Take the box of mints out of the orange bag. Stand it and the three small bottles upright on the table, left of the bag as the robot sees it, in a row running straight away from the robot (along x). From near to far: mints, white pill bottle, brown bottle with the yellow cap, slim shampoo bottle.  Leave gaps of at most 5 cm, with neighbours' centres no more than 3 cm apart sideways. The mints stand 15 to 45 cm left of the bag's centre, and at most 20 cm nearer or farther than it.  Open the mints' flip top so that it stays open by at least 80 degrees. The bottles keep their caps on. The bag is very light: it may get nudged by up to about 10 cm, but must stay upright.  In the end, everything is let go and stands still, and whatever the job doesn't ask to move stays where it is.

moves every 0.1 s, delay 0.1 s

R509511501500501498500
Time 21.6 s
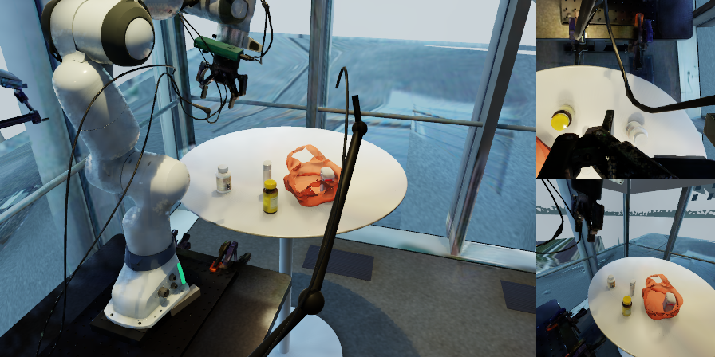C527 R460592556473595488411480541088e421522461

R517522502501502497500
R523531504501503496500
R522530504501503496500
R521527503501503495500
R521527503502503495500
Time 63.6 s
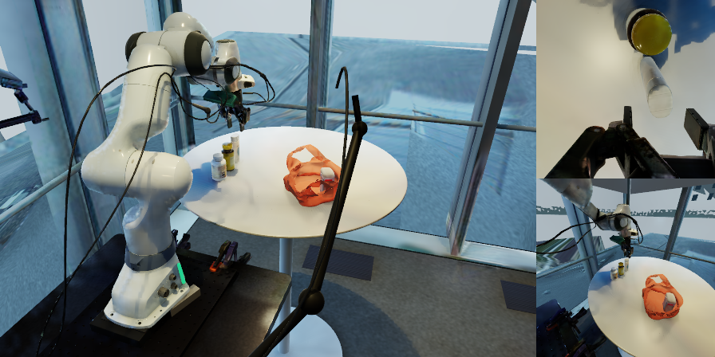C527 R469647651505599513420496559056e436548532

R521481481500519502500
R521490479500519502500
R522493479500519503500
R524495478500519503500
R524496478499518503500
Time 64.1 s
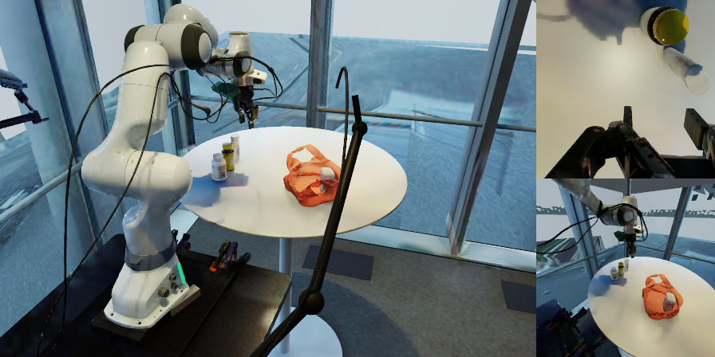C527 R480642642504599512443493582056e437543527

R522496478499518502500
R522496478499519502500
R522497478500519502500
R523498478500519503500
R523497479500519503500
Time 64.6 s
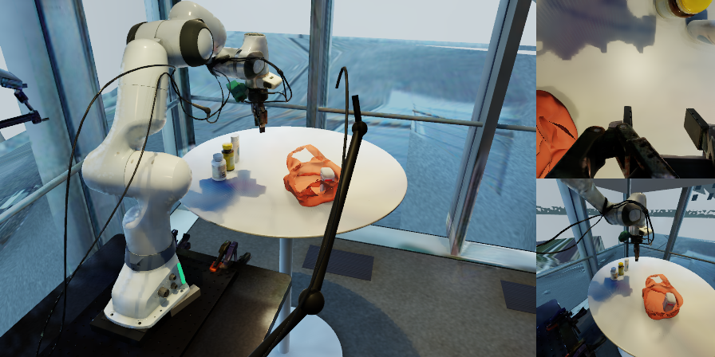C527 R494642631504600509478492597056e440541523

R523497478499519502500
R522497478499519502500
R522497478499519502500
R522497478500519502500
R522497478499519502500
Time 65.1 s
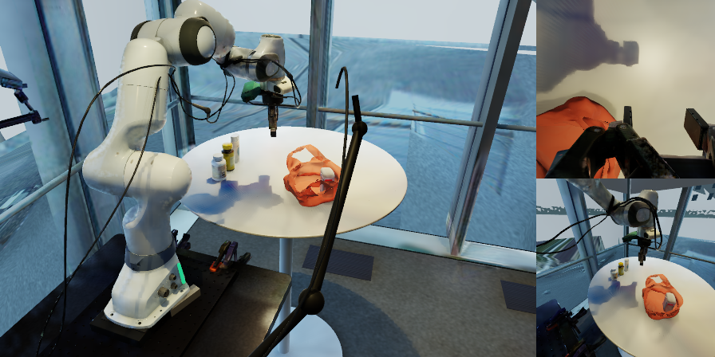C527 R507641621503600507513492599056e442540521

R521497479499519502500
R522498479499519502500
R523498479500519502500
R523498479499518502500
R522498479499518502500
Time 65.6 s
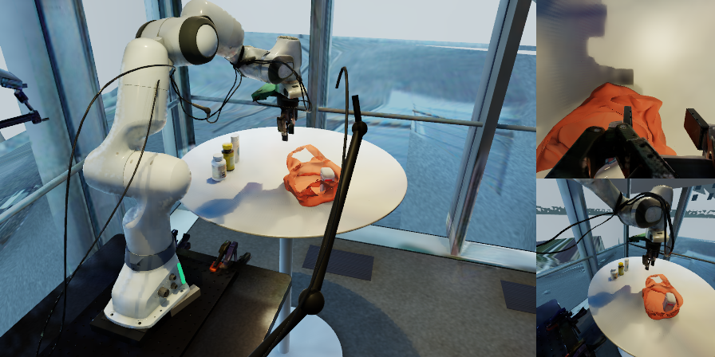C527 R519641610502600505547494588056e445539519

R522497480499519502500
R523498480499519501500
R523498480499519501500
R522498480499519502500
R522498480499519502500
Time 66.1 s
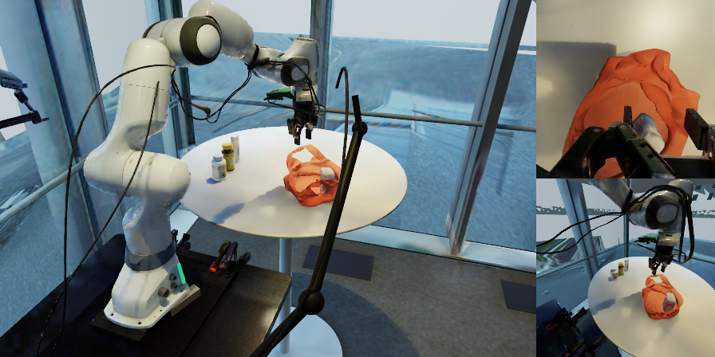C527 R531641600502600504575496567056e448540518

R524499480499519502500
R523499481499519501500
R522502481499519501500
R522503481499519501500
R520509483499518501500
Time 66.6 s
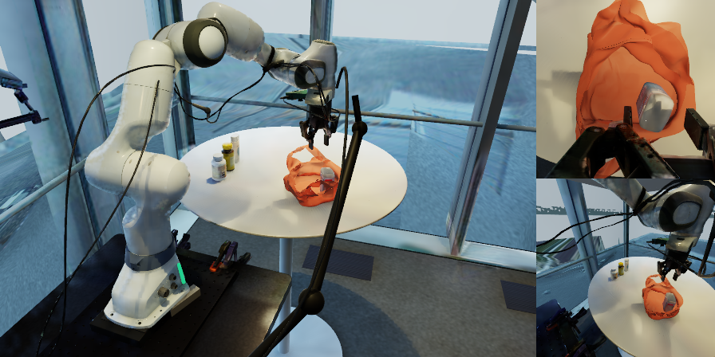C527 R544642589501600502593498536056e452542519

R516512486499516501500
R510511491499512501500
R506509495499509501500
R503509497500507501500
R502510497500506501500
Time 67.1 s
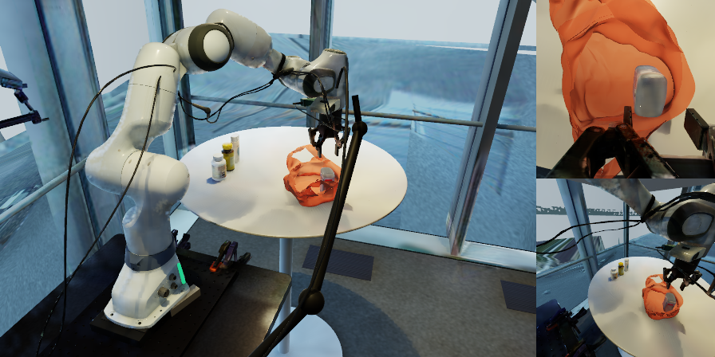C527 R549649585500600500599500516056e455545521

R502508497500506500500
R501504497500504500500
R499504498
R499505499
R499507499
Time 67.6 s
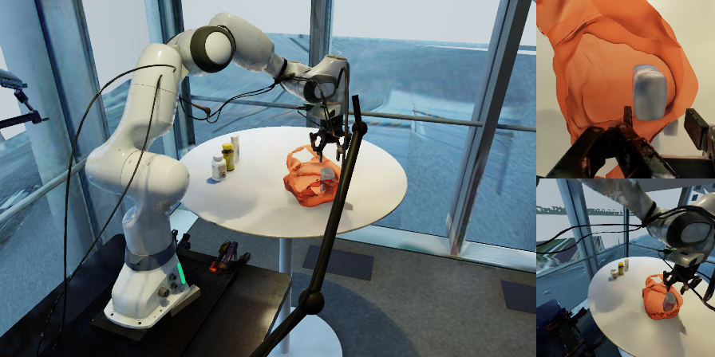C527 R550652584501600500599499511056e455546522

R499506500
R498503500
hold
R499498499
R499498499
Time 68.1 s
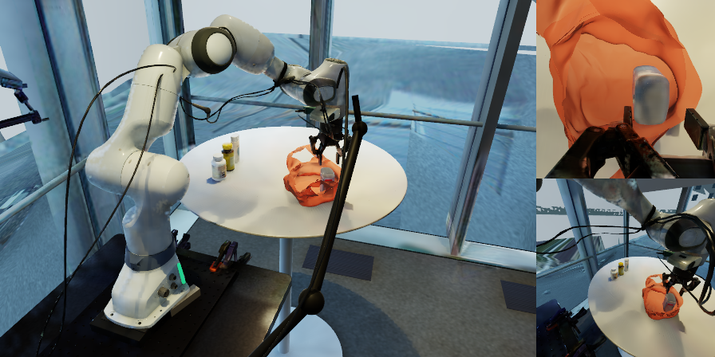C527 R550654584501600500599499511056e456547523

R499498499
R499499499
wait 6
R499508501
R499515503499499500500
R501518503
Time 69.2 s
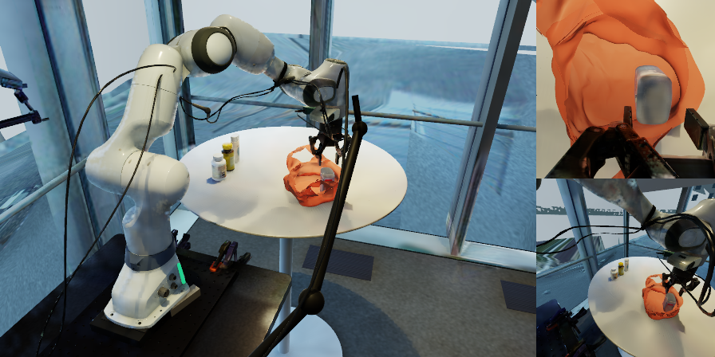C527 R549656584500600500599500512056e456547523

R503515503
R502509502
R501507501
R501509501
R502506501
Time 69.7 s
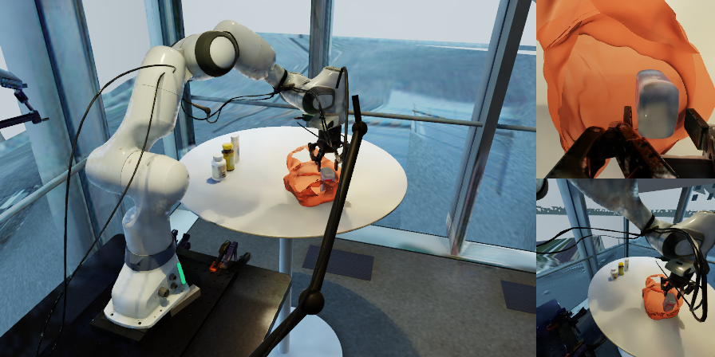C527 R549662585500600499599500512056e457550525

R502506501
R501506501
R501508501
R502506501
R502502501
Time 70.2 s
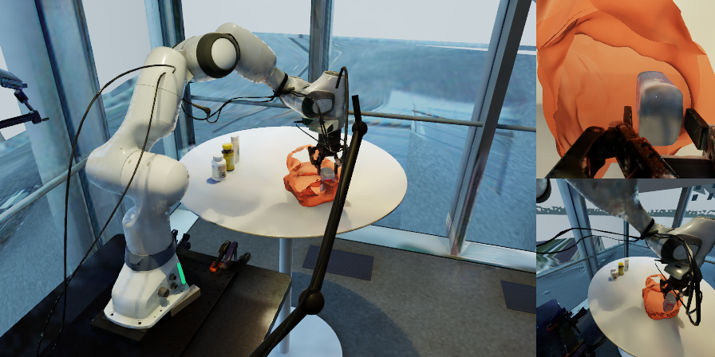C527 R549665585500600499599500512056e457551526

hold
hold
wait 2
R501501501500500500460
R500501501500500500460
R500500500500500500460
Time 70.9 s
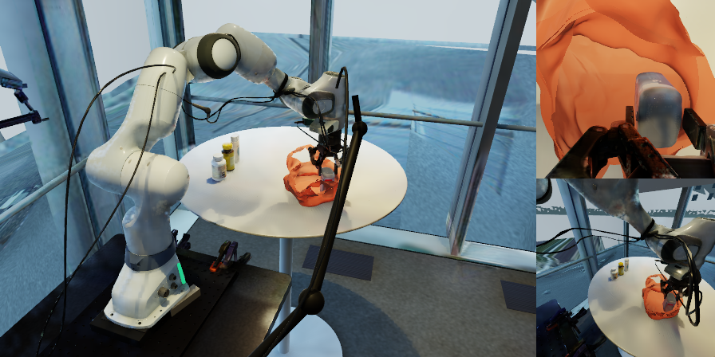C527 R550665585500600499599500512043e458551526

R500500500500500500460
R500500500500500500461
R500500500500500500461
R500500500500500500461
hold
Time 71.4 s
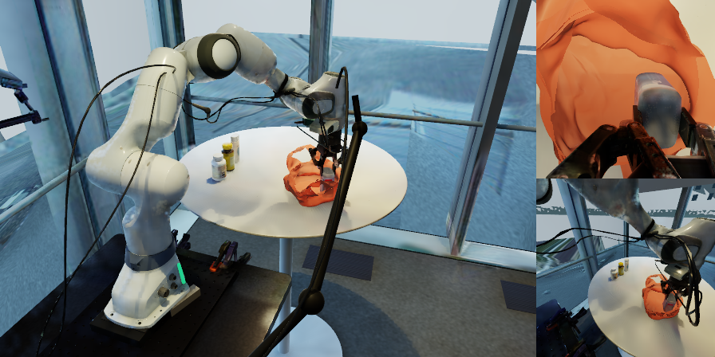C527 R550665585500600499599500512039e457551526

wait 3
R500490500
R500480500
R495462499
R490452497
R484449496
R482452495
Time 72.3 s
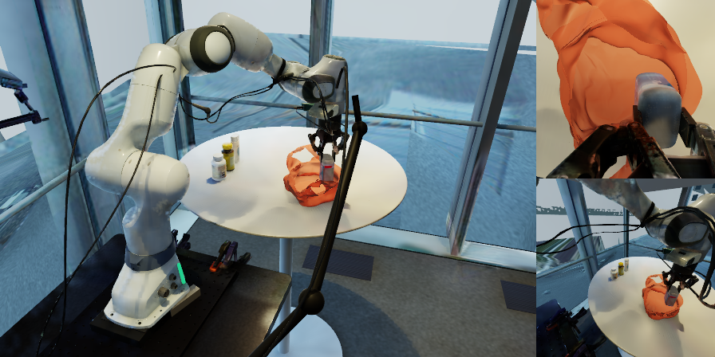C527 R547646585500600500599500512039e454545521

R489474496
R496492498
R502505498
R502503500
hold
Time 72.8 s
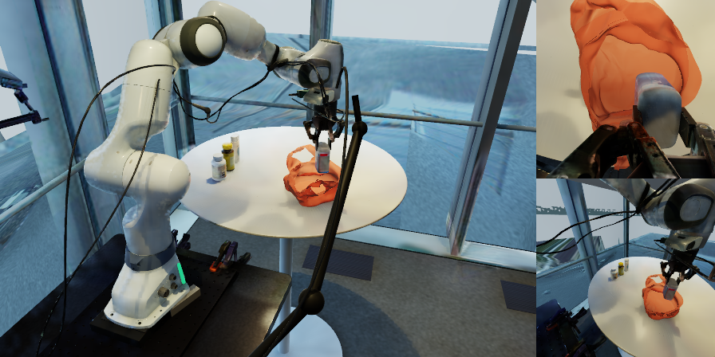C527 R544640584500600499599500512039e450540517

hold
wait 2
R495484500500497500490
R491470500500493500490
R486469501500487500490
R486481500500482500490
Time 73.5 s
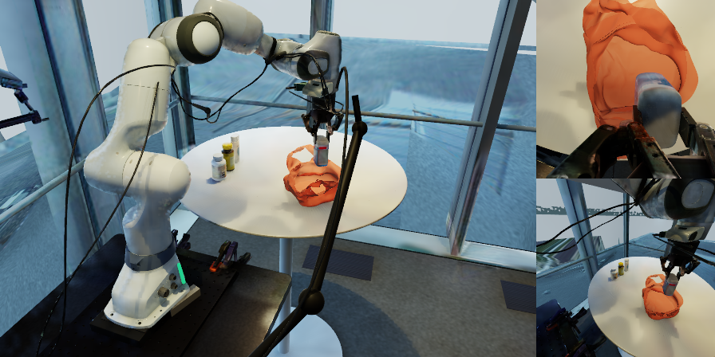C527 R541630585500600500597500522039e449537514

R485495501500480500490
R483495502500481500490
R481494502500481500490
R481497501500481500490
R481500501500481500490
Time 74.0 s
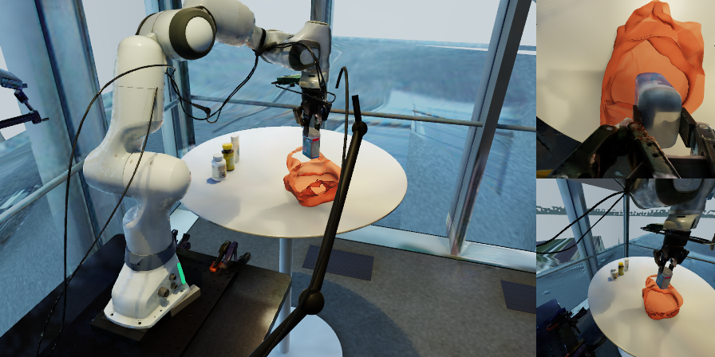C527 R532627586500600499583501556039e445533509

R481500501500480499490
R480500502500480499490
R480501502501481500490
R481501502501481500490
R482501501500481500490
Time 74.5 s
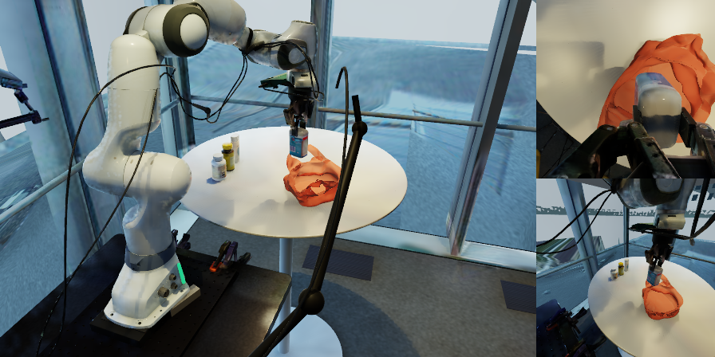C527 R522627587500600500558500582039e442530504

R480501502500481499490
R481501502500480500490
R481500502501480500490
R481500502500481500490
R480501502500481499490
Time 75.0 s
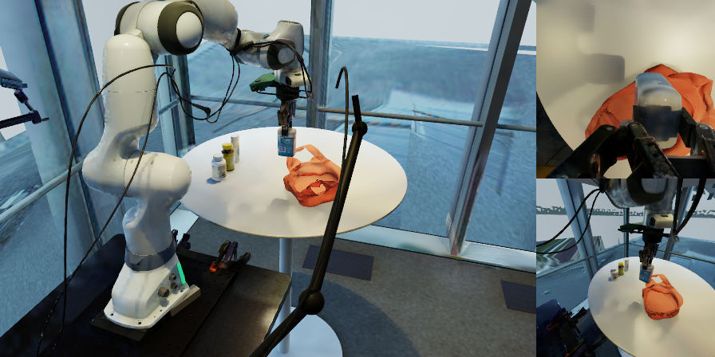C527 R512627588500600500525501597039e439528500

R480501502500481499490
R481501502501481500490
R482500501501481500490
R481501502500480500490
R480501502500480500490
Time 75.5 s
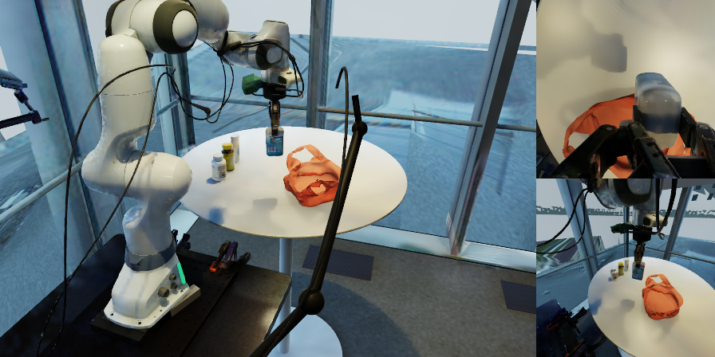C527 R503627589500600500493500600039e436526496

R480502502500481500490
R482502501501481500490
R482503502501481499490
R481503502500481500490
R480504502500481500490
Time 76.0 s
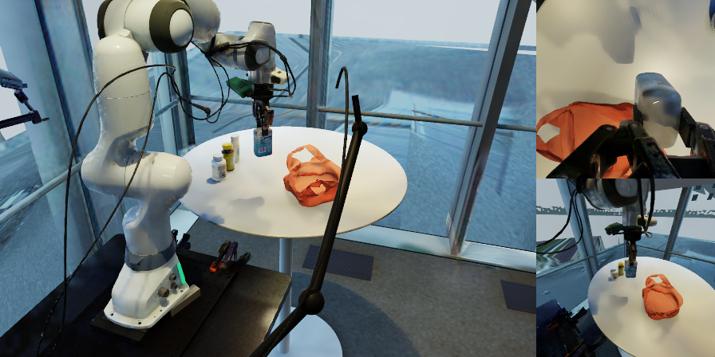C527 R491628590500600500455500589039e434525493

R481504502500480500490
R482506502501480500490
R482507502501481500490
R483508502501481500490
R482508502500481500490
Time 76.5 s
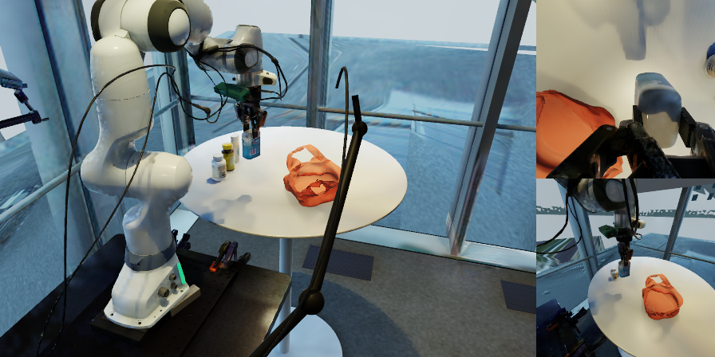C527 R482631591500600500426500567039e432524491

R482509502500481499490
R483510502500481499490
R483512502502482501490
R483512502502483503490
R481515502505491511490
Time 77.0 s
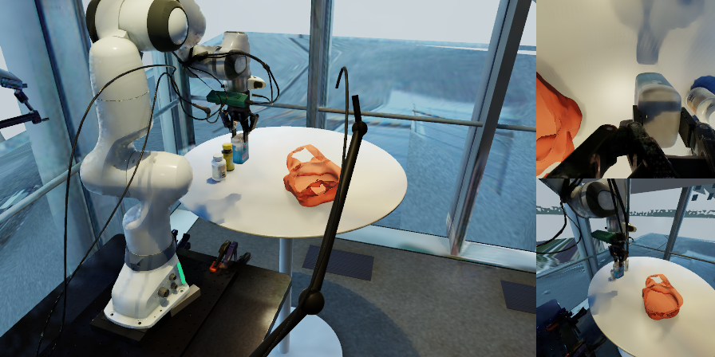C527 R473636592498600500408498538039e431524491

R478517503507498517490
R480520504508500519490
R480522504508500518490
R478522505508500519490
R481521505508500519490
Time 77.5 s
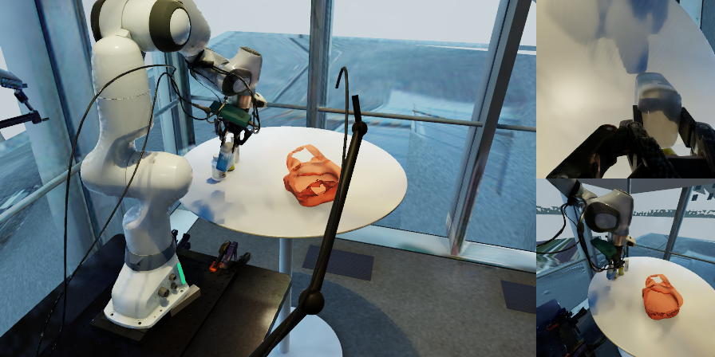C527 R461646593467594513413465535039e433525495

R484522504507500519490
R485523505508500519490
R489525504508500519490
R491526504508500518490
R493526504507500518490
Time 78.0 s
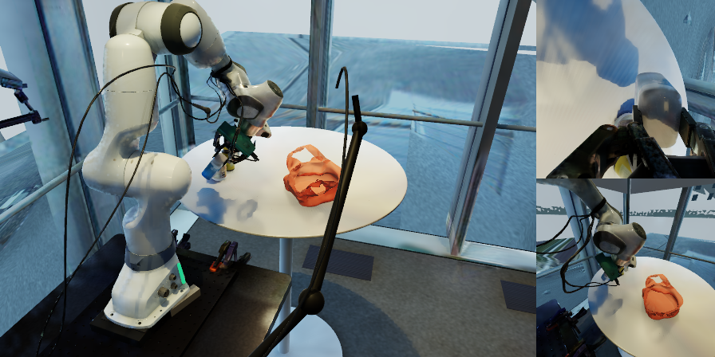C527 R454658594438575524430434528039e438530506

R496524504507500516490
R500517503505500511490
R500513503503500507490
R498510503502500505490
R499512502502500505490
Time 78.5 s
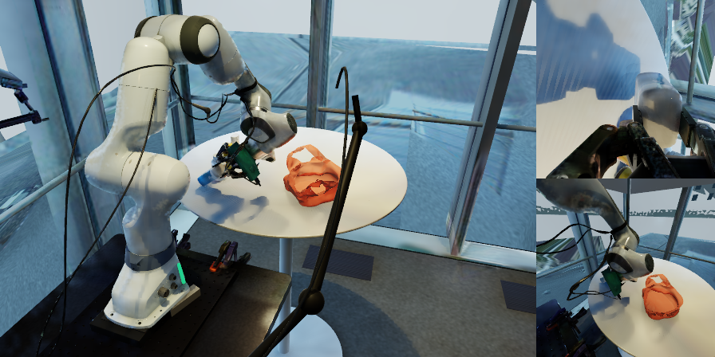C527 R452666595425560529444420522039e446538516

R502512501502500503490
R501508502
R499505502
R500506501
R501507501
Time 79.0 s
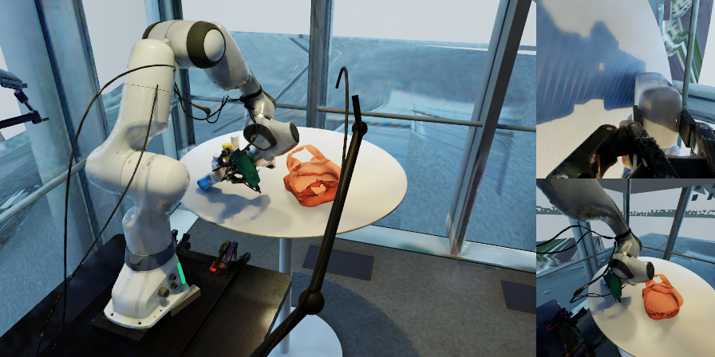C527 R452670595424557530447418521039e447540519

R501506500498501496490
R502507500496500491490
R503507499495500487490
R504507498495501486490
R506509496495501487490
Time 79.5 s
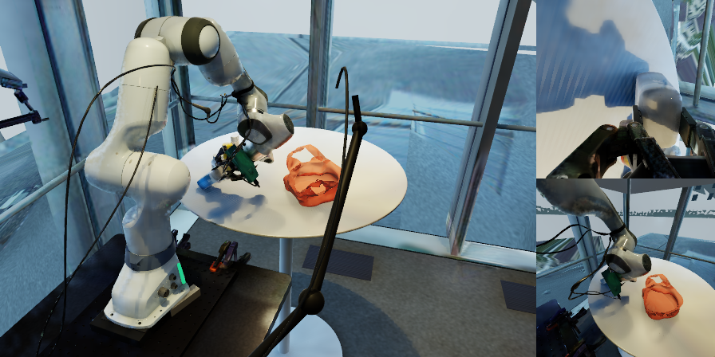C527 R452669596431567527438426524040e444537517

R507509495494500487490
R501507497496500492490
R500507497498500496490
R501508497
R501507497
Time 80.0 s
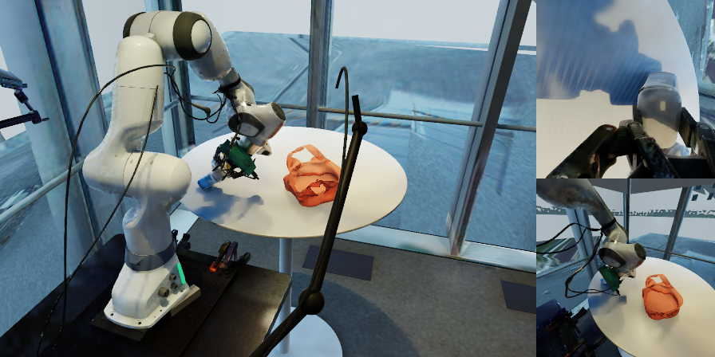C527 R453669595439575525430434527040e440535514

R501507497
R501507497
R501507497
R500506498
R499506499
R499504500
hold
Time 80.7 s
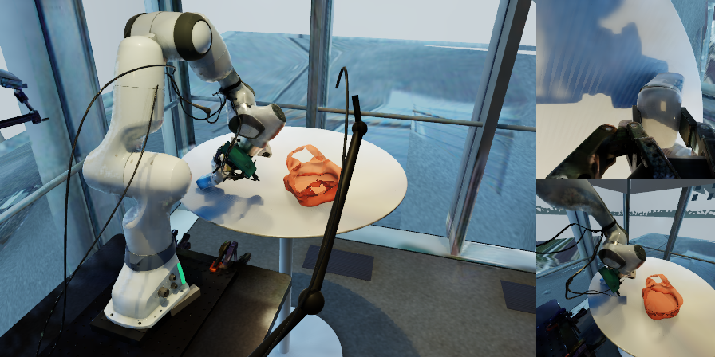C527 R454671595439576524430435528041e440535515

hold
hold
hold
R501498500497501493490
R502497500495501486490
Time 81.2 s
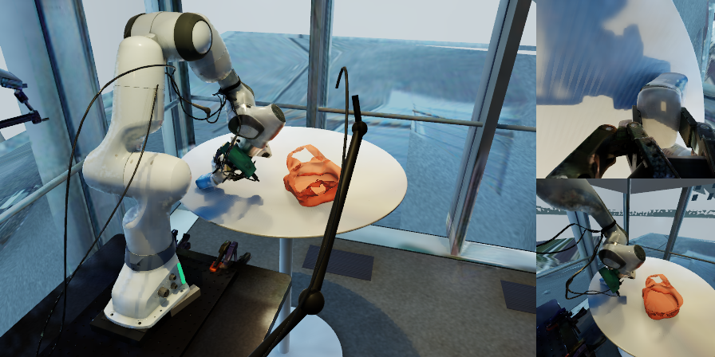C527 R454672595441577523428437529041e439534514

R500494499493500481490
R500494497493500482490
R504496496492500482490
R504497496492500482490
R502495497492500482490
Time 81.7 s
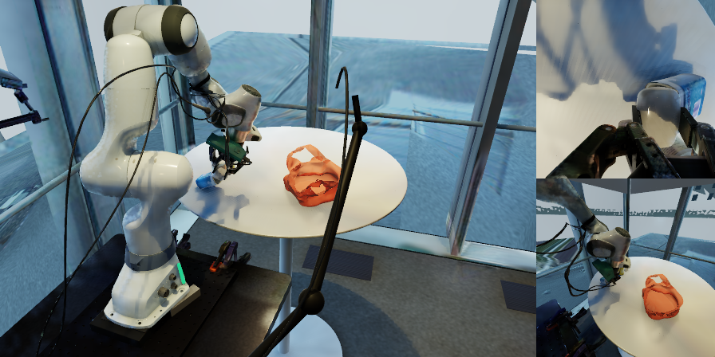C527 R455669595470595512412468534041e431530509

R501494496493501483490
R503493497493501482461
R503492497493500482461
R502493498493500482461
R502492498493501482490
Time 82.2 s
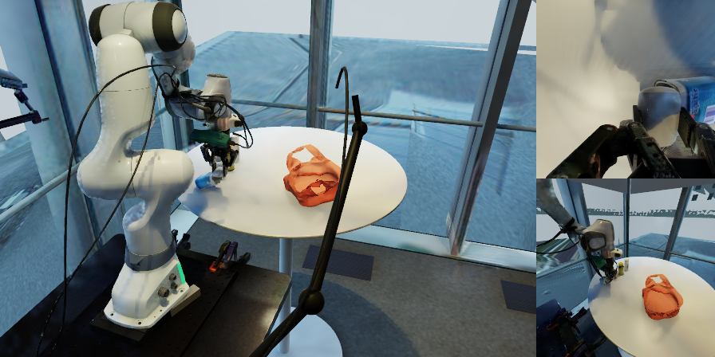C527 R455667595501600500407501536039e425529507

R502492498493501482490
R502492499492501481490
R502493500493501482490
R501492501493501483490
R499490502494501484490
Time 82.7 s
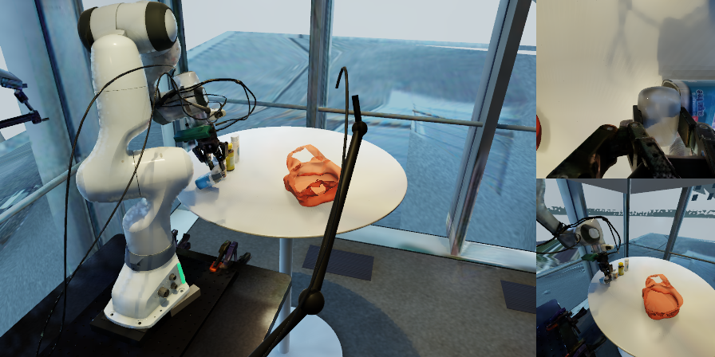C527 R454664594532594488412534533039e419530510

R498489502494501484490
R497489503494501484490
R497489502494501485490
R497488503494501484490
R496488503495501484490
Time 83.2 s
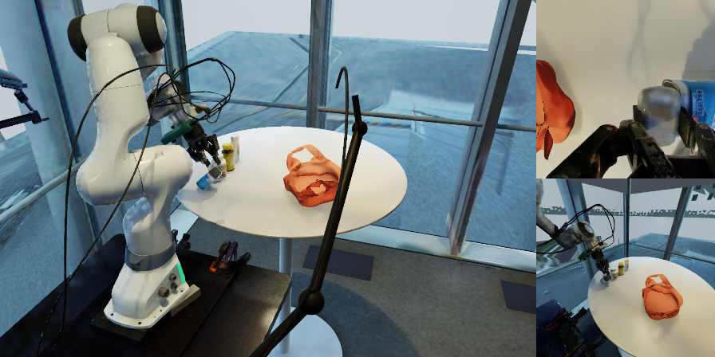C527 R451660596555580478425559528039e410535515

R495490503494501483490
R496492503494501483490
R496496503493501482490
R496499503493501482490
R495500504494501482490
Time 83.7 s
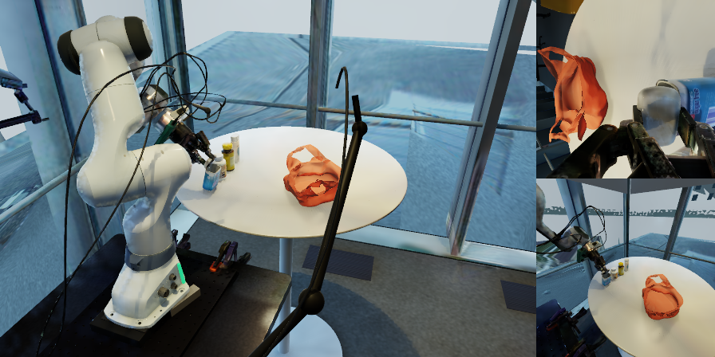C527 R447658597576557470446582520039e399545524

R494501505494501482490
R493501505494501483490
R492502505493501482490
R492502504494501484490
R494502503495501486490
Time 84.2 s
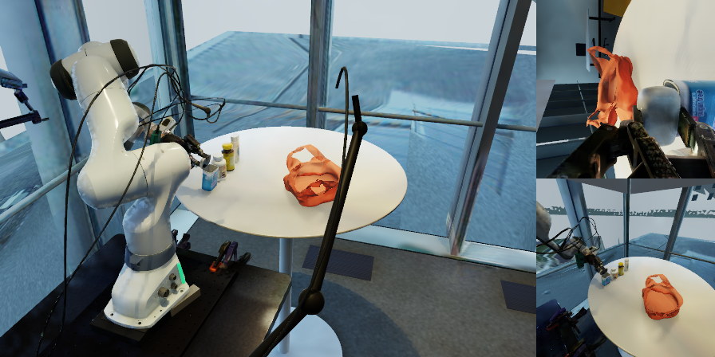C527 R443658599590526465476597509039e387561533

R496502503497501490490
R497501503497501490490
R495500503496501489490
R494500504496500489490
R496501503497501493490
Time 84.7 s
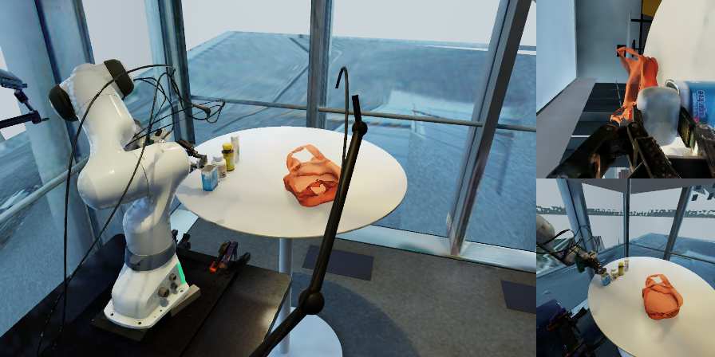C527 R440659600593505464495600501039e381574537

hold
R502500501
hold
hold
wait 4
R499500500501500500540
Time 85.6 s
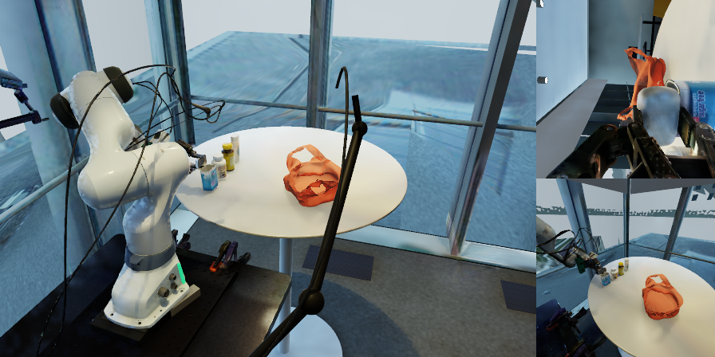C527 R440659600593503463497600501039e380579538

R499500500501500500540
R493500502500500500540
R489497503499500499540
R478495508500500502532
R473493509502500504523
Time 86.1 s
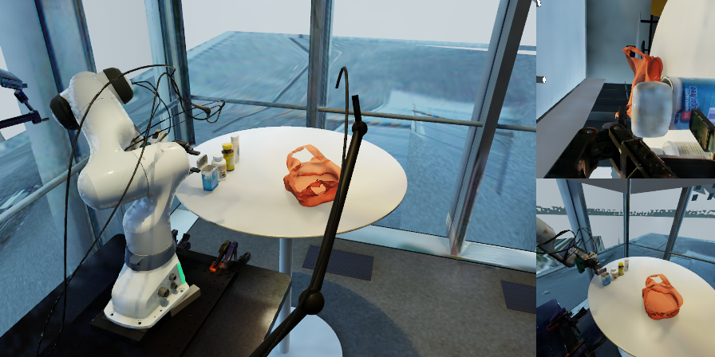C527 R436660602593505464495600501074e380577537

R476480508504501509513
R482469505505501513505
R490462502505500515500
R494463500505500515500
R498482497503500507500
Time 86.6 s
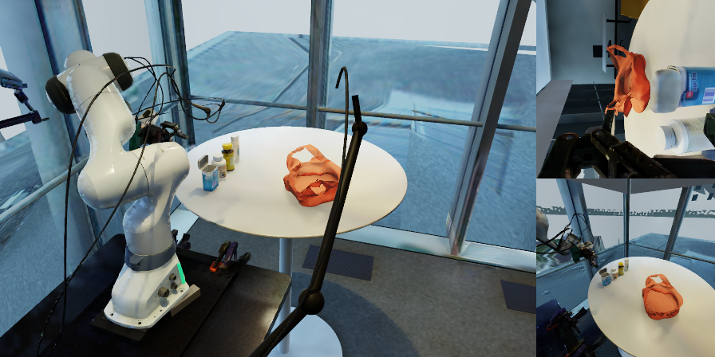C527 R427648606590527465475596510087e382567534

R499495498
R500503498
hold
R499495501
R500496500
